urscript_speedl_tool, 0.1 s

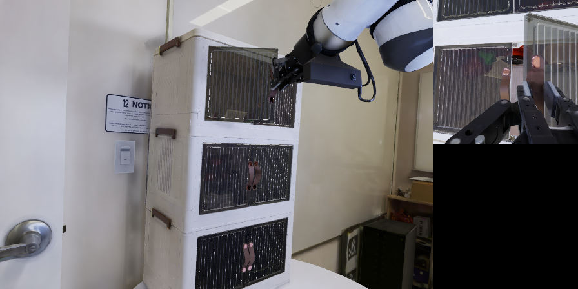R 155 -141 708, -32 41 85, -93 1 -36, 21. Camera 540, 0 3 100, 100 -5 0

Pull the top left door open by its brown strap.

speedl(in_tool([0.009, 0.018, -0.019, 0.00, 0.00, 0.00]), a=5)
rq_move(255)
